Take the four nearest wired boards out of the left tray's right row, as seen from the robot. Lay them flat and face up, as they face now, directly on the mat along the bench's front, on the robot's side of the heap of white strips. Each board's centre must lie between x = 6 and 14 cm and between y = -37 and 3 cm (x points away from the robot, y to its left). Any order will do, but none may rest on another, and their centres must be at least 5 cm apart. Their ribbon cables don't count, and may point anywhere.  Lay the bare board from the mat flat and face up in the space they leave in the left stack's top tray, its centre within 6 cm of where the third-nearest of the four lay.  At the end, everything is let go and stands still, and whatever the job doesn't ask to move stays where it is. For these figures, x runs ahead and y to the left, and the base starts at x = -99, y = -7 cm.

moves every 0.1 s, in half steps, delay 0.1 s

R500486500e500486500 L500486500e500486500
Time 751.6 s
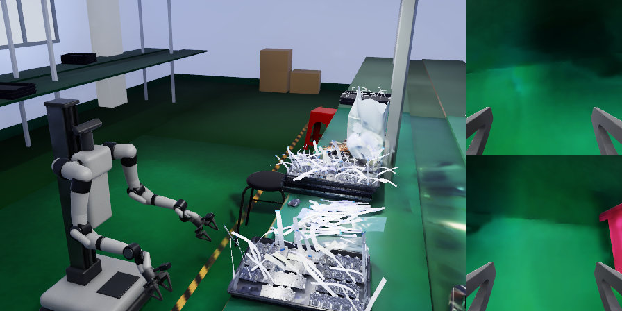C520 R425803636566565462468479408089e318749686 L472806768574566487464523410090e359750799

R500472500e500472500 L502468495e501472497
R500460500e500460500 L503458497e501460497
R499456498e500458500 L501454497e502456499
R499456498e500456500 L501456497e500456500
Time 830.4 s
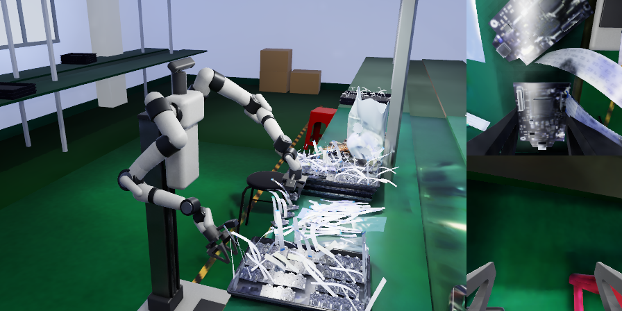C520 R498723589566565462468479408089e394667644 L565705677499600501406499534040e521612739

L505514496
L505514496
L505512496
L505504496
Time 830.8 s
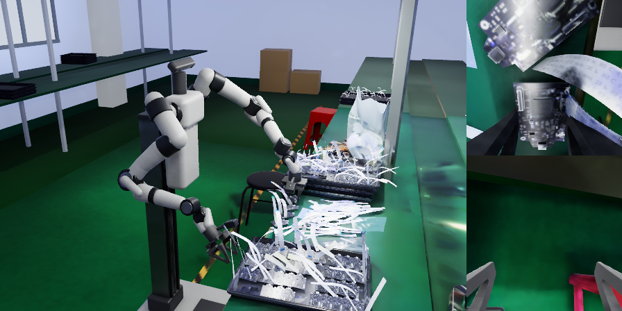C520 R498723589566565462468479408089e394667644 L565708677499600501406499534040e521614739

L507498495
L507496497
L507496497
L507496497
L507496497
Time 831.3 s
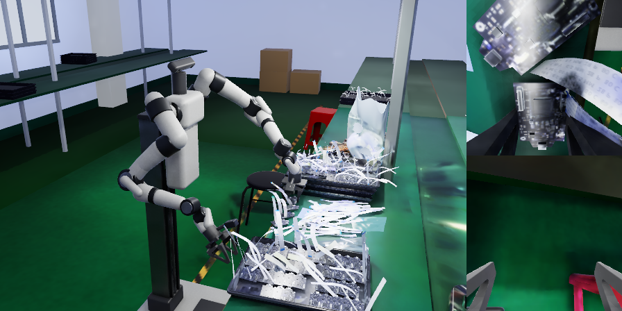C520 R498723589566565462468479408089e394667644 L565708677499600501406499534040e521614738

L506498498
hold
hold
hold
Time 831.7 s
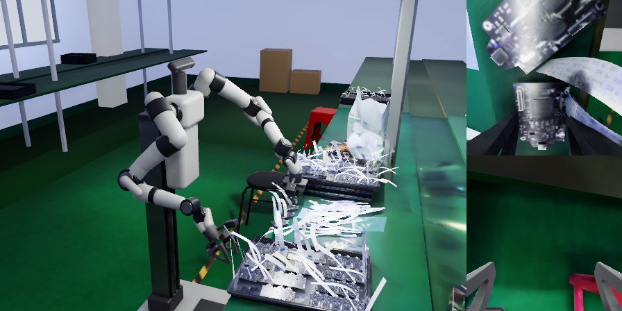C520 R498723589566565462468479408089e394667644 L566708677499600500406499534040e521614738

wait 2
L500498500500500500514
L500496500502500499510
L500498500500500500506
hold
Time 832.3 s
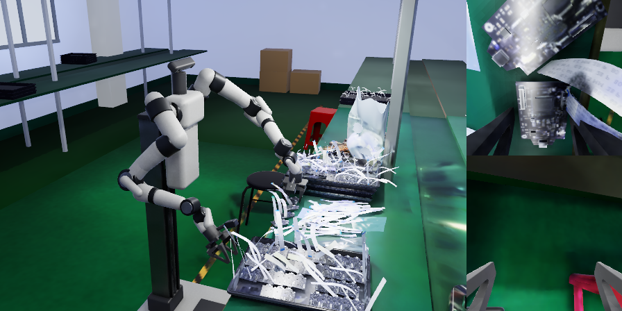C520 R498723589566565462468479408089e394667644 L566708676499600500406499534050e521614738

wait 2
L501486502
L500474500
L500444500
L499420503
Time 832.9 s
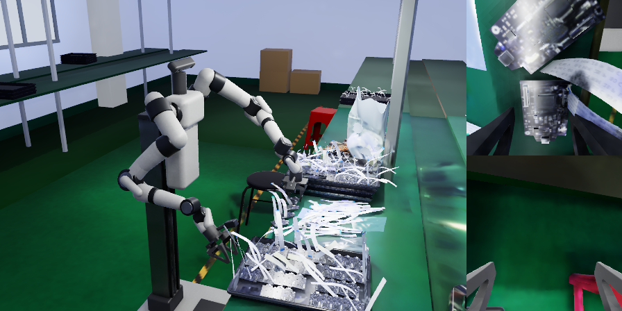C520 R498723589566565462468479408089e394667644 L566704676500600499406500534050e521611739

L511404507
L518402508
L529408508
L536408506
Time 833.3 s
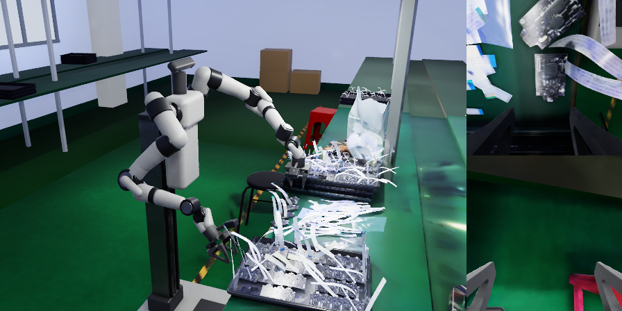C520 R498723589566565462468479408089e394667644 L570686676500600500406500534050e522601741

L536422504
L533438507
L520462507
L510476505
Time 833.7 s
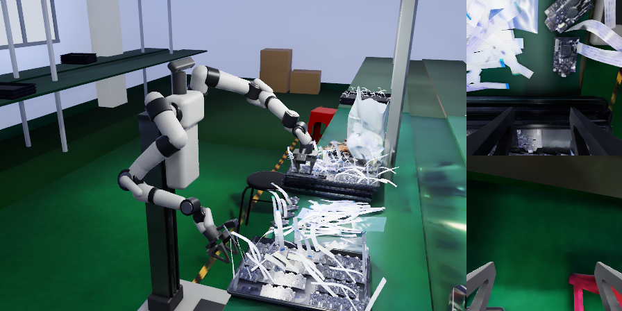C520 R498723589566565462468479408089e394667644 L577673676501600500406501534050e522595741

L501488502
L501492502
L498494501
L498496501
